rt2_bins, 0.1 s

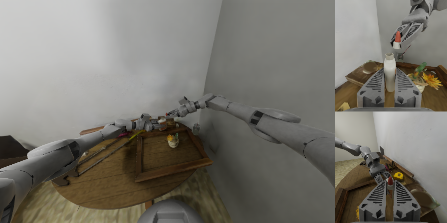R 673 24 262, 17 85 -50, 98 -20 0, 27. L 681 62 169, 45 -83 -34, -88 -47 -1, 38. Base. Camera 51 22 706, 84 0 -54, -1 -100 0

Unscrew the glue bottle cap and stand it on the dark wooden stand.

0 132 126 126 128 128 125 212 130 128 128 128 128 130 189 128 128 128
